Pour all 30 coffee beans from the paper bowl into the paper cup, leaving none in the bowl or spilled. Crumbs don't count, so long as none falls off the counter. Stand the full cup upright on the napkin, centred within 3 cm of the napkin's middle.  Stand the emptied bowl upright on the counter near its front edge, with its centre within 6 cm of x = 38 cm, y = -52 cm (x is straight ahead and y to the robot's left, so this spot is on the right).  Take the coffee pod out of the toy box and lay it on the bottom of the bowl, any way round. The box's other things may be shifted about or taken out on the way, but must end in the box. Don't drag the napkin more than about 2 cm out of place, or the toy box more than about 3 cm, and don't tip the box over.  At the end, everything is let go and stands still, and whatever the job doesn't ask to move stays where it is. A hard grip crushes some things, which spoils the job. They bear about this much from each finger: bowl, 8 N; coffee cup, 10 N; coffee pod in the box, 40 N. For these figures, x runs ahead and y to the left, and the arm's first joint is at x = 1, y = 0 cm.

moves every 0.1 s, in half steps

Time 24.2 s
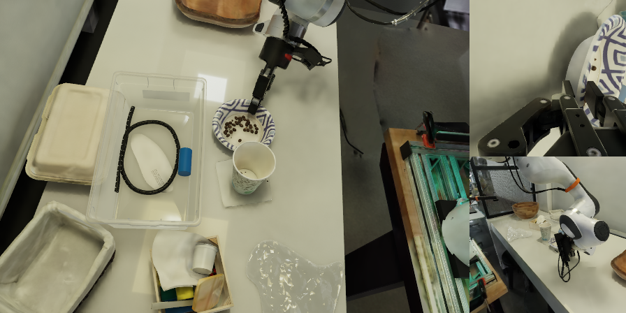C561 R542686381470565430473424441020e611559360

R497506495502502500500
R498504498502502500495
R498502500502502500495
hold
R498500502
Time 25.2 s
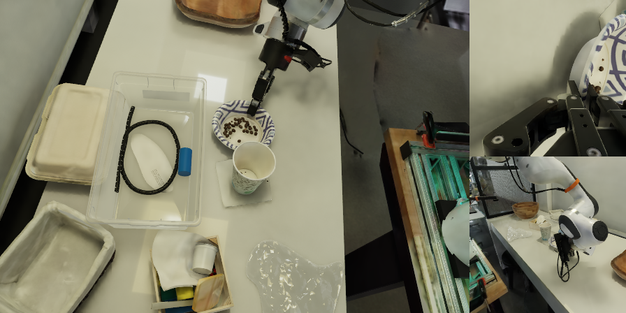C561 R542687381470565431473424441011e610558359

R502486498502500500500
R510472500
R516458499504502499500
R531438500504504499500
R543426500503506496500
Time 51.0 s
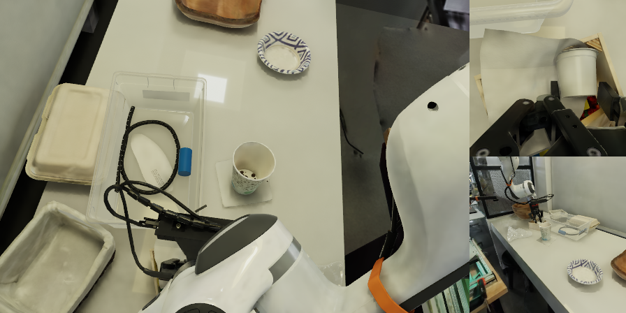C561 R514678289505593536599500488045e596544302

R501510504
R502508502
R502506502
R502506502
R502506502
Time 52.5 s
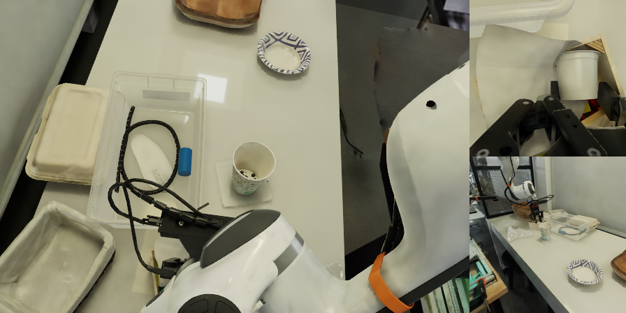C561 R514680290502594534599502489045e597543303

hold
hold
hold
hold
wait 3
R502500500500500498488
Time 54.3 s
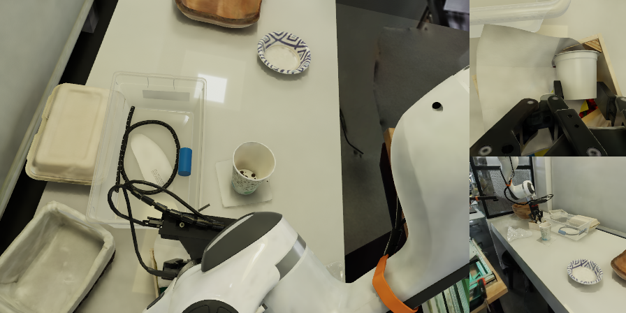C561 R514678289503593535599501489039e597543302

R503466482
R503462482
R506462481
R507468483
R509476485
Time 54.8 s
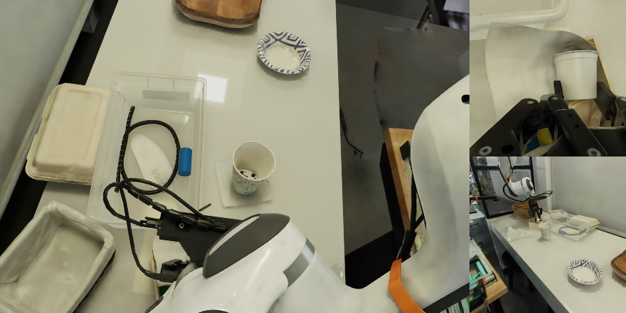C561 R514672288501593537599503489039e600540301

R508486487494500497490
R510494490494500497490
R510498490494500497490
R510500492494498497490
R508500491494498497490
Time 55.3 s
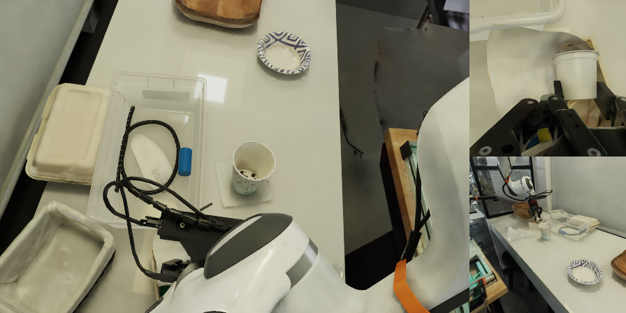C561 R514671287502593536599503489039e600539301

R508500491494498497490
R505498493494498497490
R503498494
hold
hold
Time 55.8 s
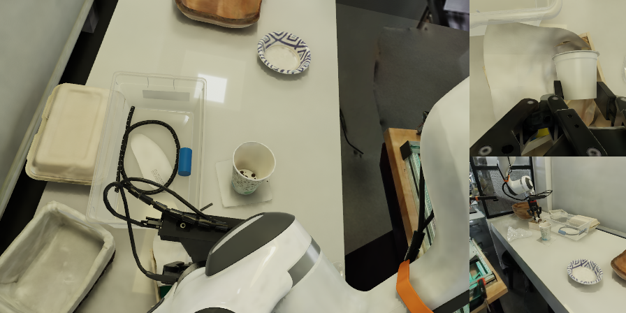C561 R515670286503594534599501489039e601539302

hold
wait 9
R500474500
R504448501
R509412508500502500490
R519386520
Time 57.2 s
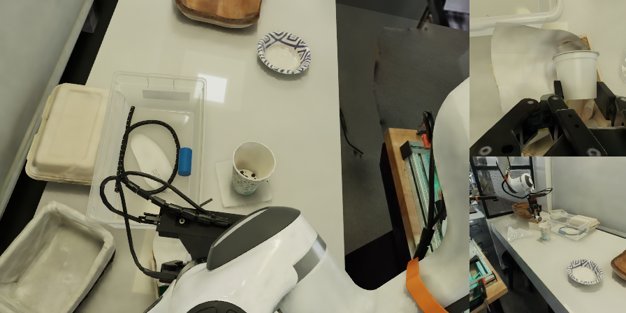C561 R514664286502594533599502489039e603536302

R530382548505506497490
R539388572507510497490
R544416590507512495490
R545442596507512495490
R545462598507512495490
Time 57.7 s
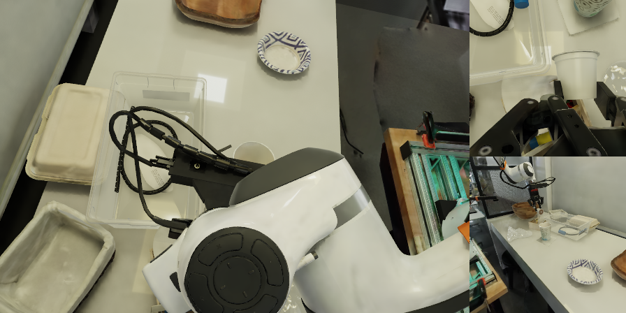C561 R518647299504594535599502483039e614528305

R535478572505510495490
R535482572505510495490
R535482576505512495490
R537480586507512495490
R532480571505510497490
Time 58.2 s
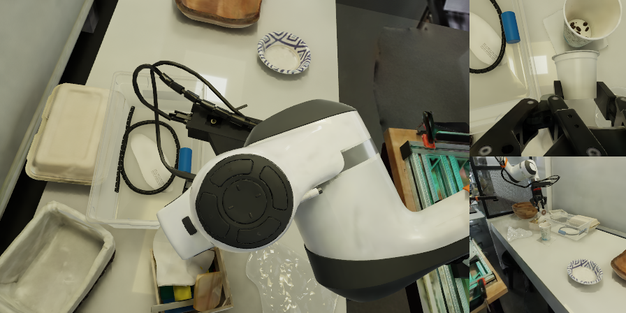C561 R522645313508593537597500477039e618525308

R533482573505510497490
R534484578505512497490
R537488586505512497490
R532490571505510497490
R531492573505510497490
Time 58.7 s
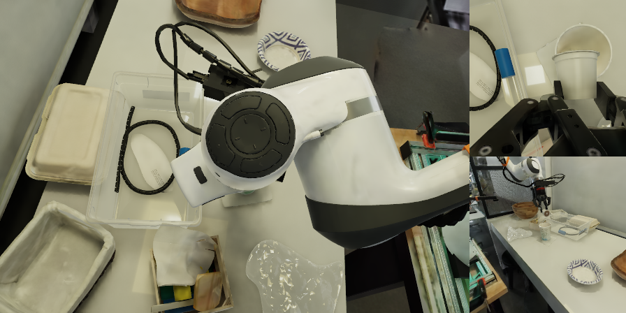C561 R527644327512592538595499470039e621523311

R531492575504510499490
R533492585506512499490
R527492572504508499490
R525494576506508499490
R524496580506508499490
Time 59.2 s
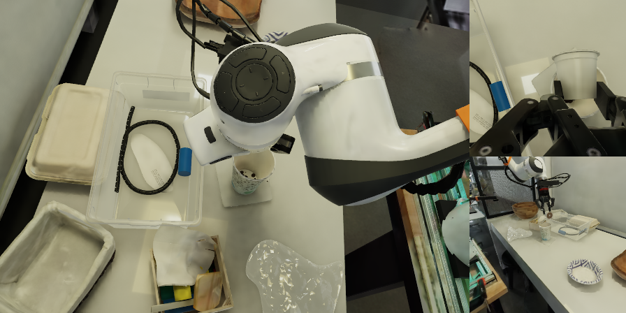C561 R533643340517591538593498463039e623522313

R526496590508510499490
R521496575506506501490
R522500579508506501490
R521504583508506501490
R526506592510508500490
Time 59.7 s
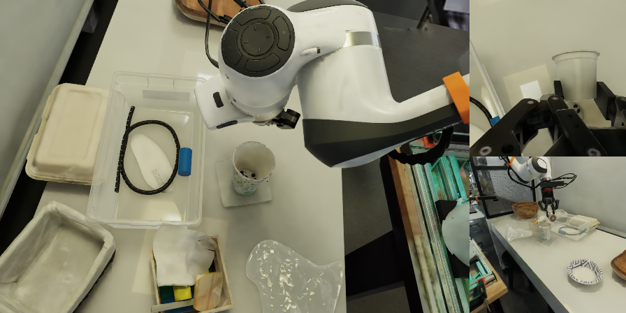C561 R538644354521590538590498456039e624522316

R518504577508504499490
R518510579508504499490
R518518581508506499490
R520524591510508500490
R512524578508506499490
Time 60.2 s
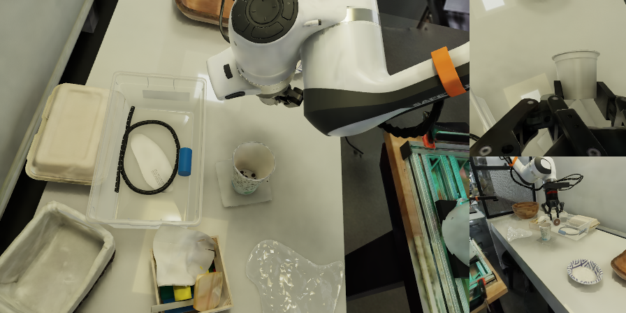C561 R543646368523589538587498450039e624523319

R512528579508506499490
R513530584508506499490
R513530594511508498490
R508526579509506498490
R507526583509506498490
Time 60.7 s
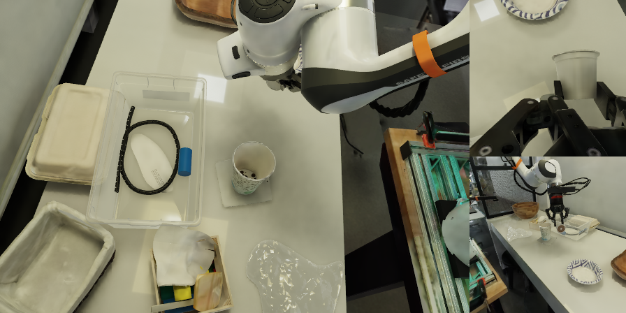C561 R548650380527589538584498445039e622524323

R504528586511508498490
R508530599511508498490
R503526584510506500490
R504528588510508500490
R506528591511508498490
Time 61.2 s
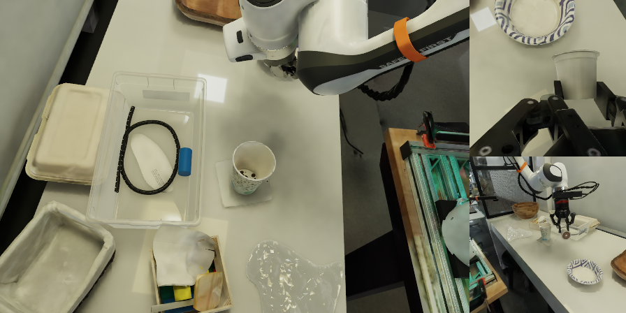C561 R553655393529588538580499440039e620527328

R508530599511510498490
R503526584509506498490
R504528588509506498490
R505530593511506498490
R508530599511508496490
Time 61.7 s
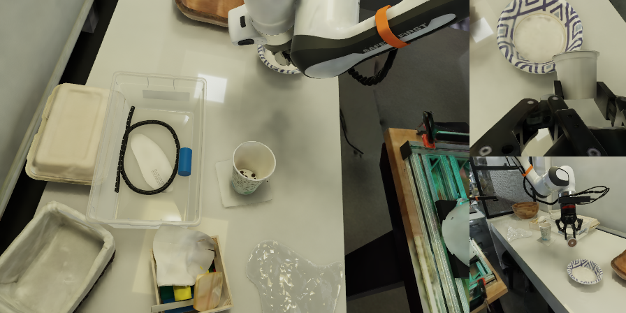C561 R557659406532587538576500435039e617531333

R504526586509506496490
R503526580509504498490
R499522571509502498490
R498520565509502498490
R497516558509502496490
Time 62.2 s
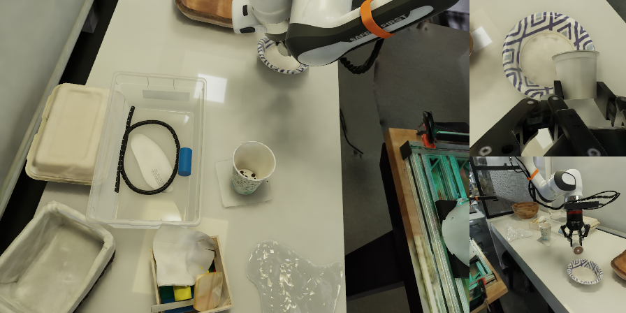C561 R560662417535586537572501431039e614535338

R496514552509500496490
R496512546507498495490
R496512542507498497490
R497510540507498497490
R497510540507498497490
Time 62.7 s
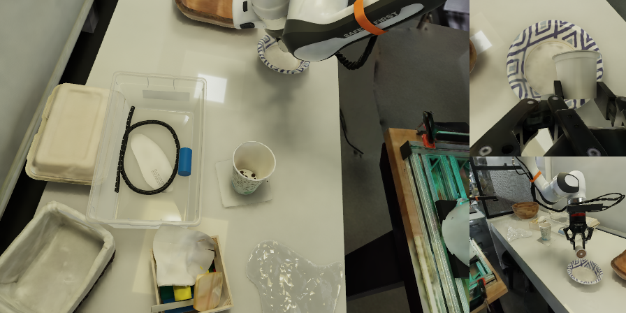C561 R561664421536586537571501430039e613537340

R497510540507498497490
R495510536507498497490
R492508531507498497490
R491506525507496497490
R492506523507496497490
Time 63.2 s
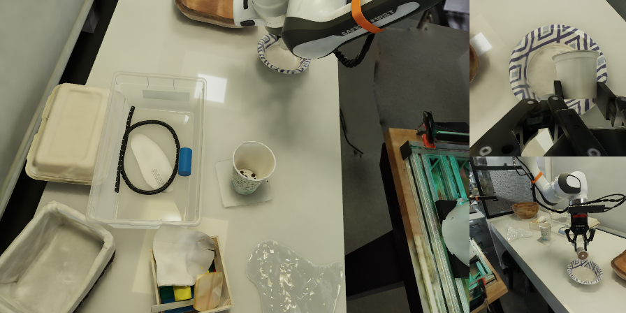C561 R561664423536586537570501429039e613538341

R492504521507496497490
R492504521507496497490
R492504519505498497490
R494504513
R495502507
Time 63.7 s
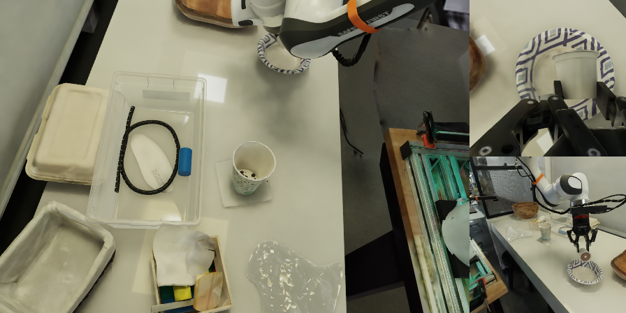C561 R560665426536584539572502430039e612539342

hold
hold
R503496496
R505496495
R507496495
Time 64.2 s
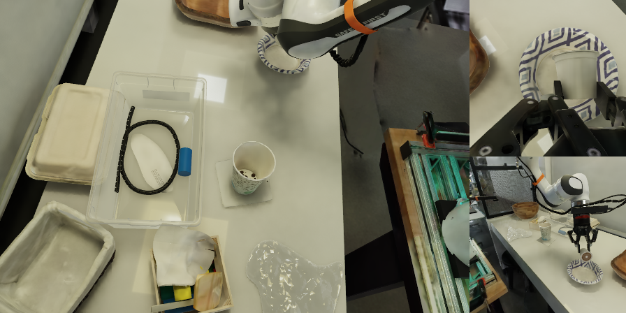C561 R560665426536584540572502431039e611540342

R507496495
R507496495
R505496495
R503498496
R503498496
R503498496
R503498496
R506516503
R510536510
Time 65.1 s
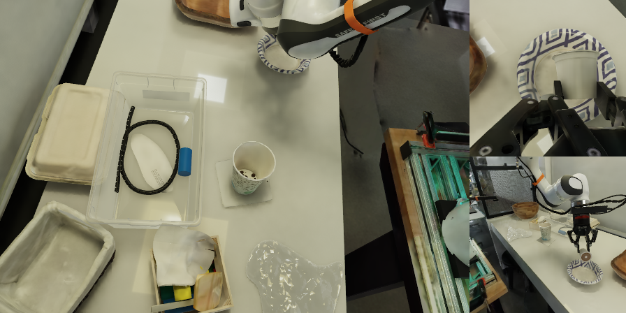C561 R560666426537584540571502430039e611541342

R515558517
R514574523
R508570524
R502568523
R498560524
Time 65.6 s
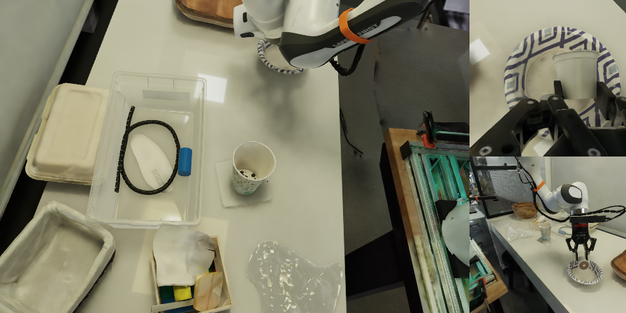C561 R565674427539583539571500429039e609544344

R492552523
R489548524
R488538522
R488536520
R488534520
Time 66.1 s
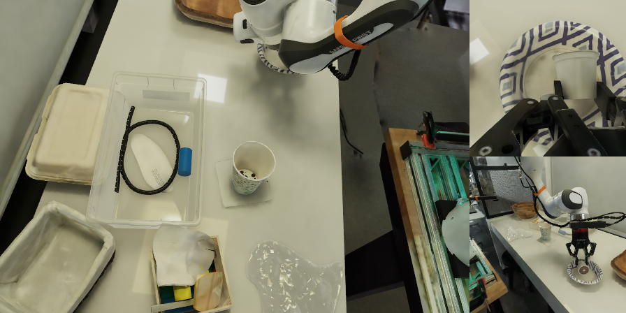C561 R565679428539583539571500429039e607547346

R488536518
R488536518
R488534518
R487532518
R487528518
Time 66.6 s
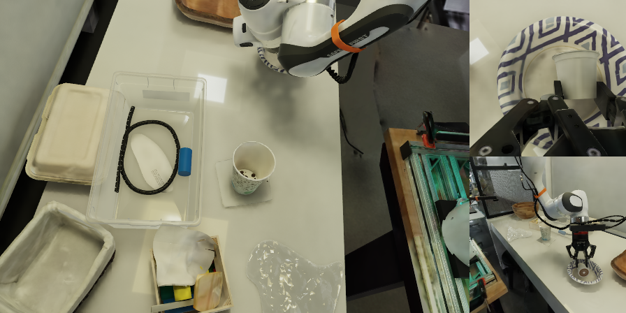C561 R565682429539583539571500429039e606549346

R487524516
R487520516
R489518516
R489518516
R489518516
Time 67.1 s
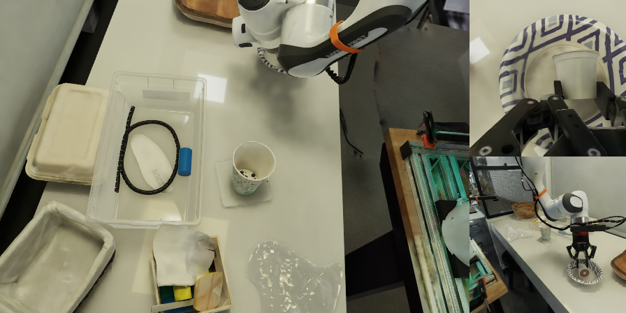C561 R565683429538583539571501430039e606549347

R492518513
R494514509
R495508503
R496502499
R496498497
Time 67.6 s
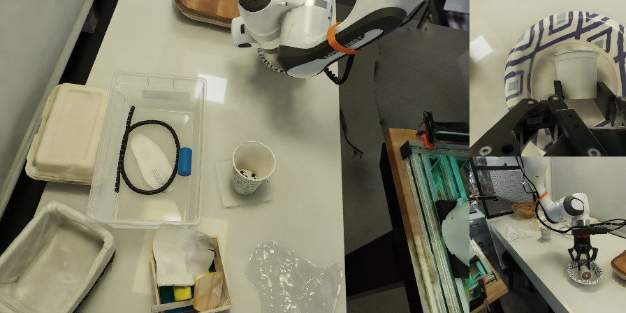C561 R564685431537584540571502430039e605551348

R499496496
R499496496
R501496496
R501496496
R501496496
R503496496
R503496496
R504496499
R504496499500500498515
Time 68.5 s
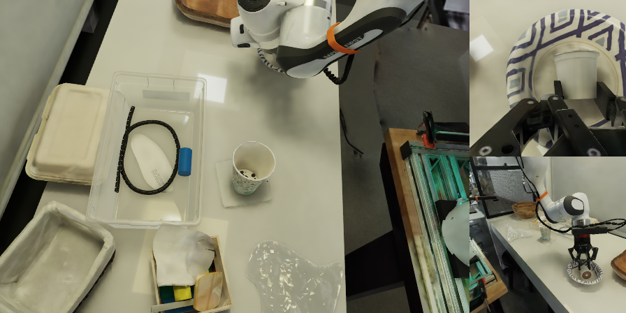C561 R563685431537584540572502430039e605551348

R504496499500500498515
R504496499500500498515
R504496499500500498507
R499484492
R494472487
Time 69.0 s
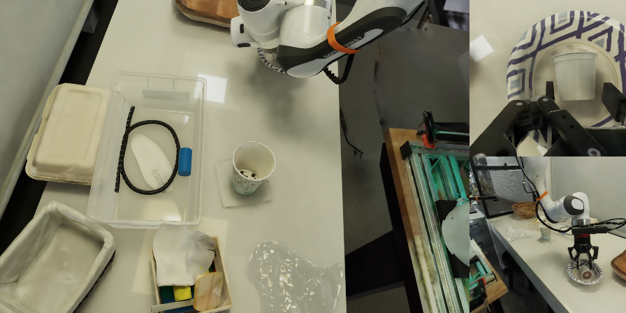C561 R563685431537584540572502430054e606551348

R487446481500500498534
R484424477500500498534
R486392475500500500532
R491370474498500500523
R498366475496498499514
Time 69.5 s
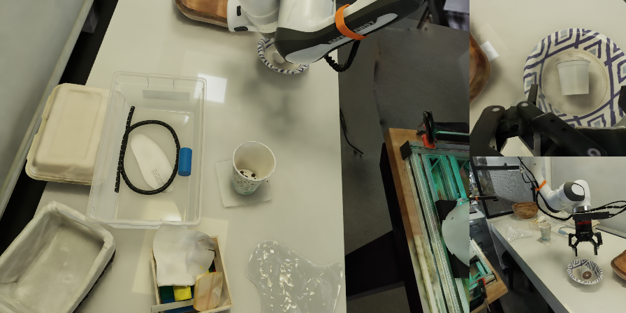C561 R560668430537582543571504430085e609544344

R503370474494498499506
R505404472492500499500
R507434473492500501500
R505470474490500500500
R504496478490500500500
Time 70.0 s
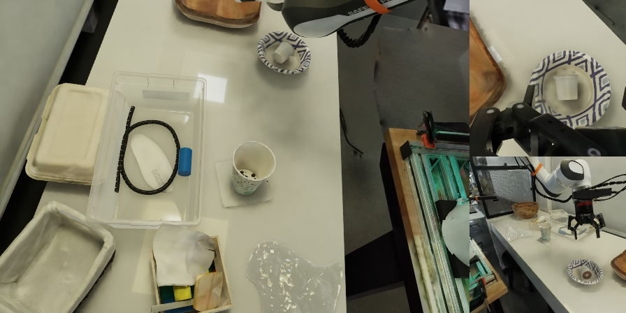C561 R560650429537582543571505430088e615535339

R504508480490500498500
R501512484492498499500
R499512484492498501500
R497510485492498501500
R496508487494500501500
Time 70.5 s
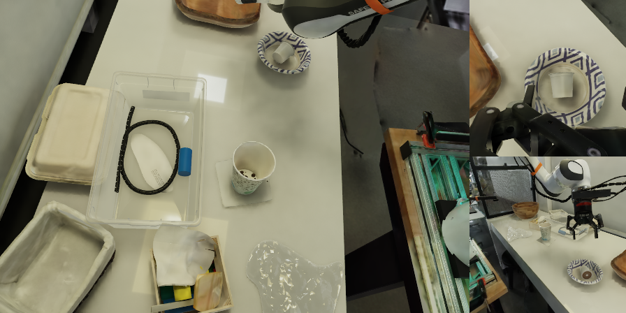C561 R560651427538583541571502430088e616535339

R497504493
hold
hold
R501500504
R501500504
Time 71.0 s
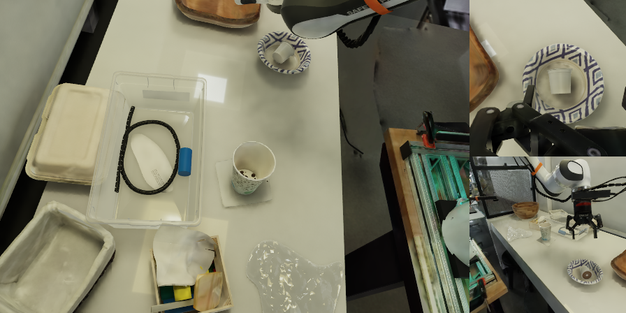C561 R560651427537584540571502430088e615534338

hold
hold
hold
hold
hold
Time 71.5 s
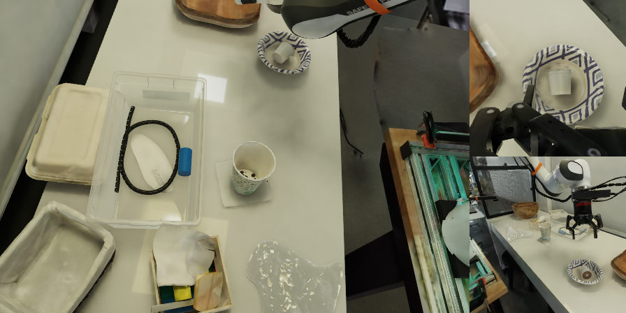C561 R560651427538584540571502430088e615534338

hold
hold
hold
hold
hold
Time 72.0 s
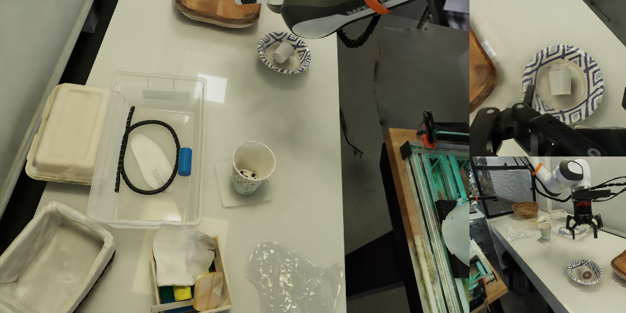C561 R560651427538584540571502430088e615534338

hold
hold
hold
hold
hold
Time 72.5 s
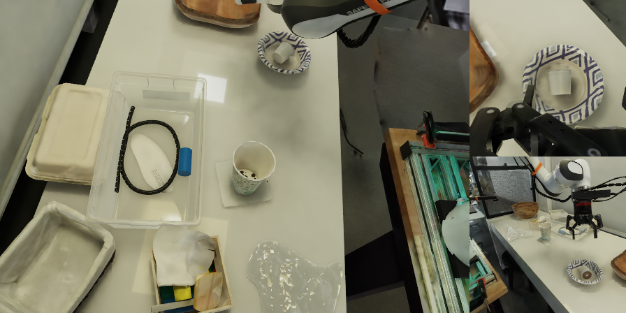C561 R560651427538584540571502430088e615534338

done
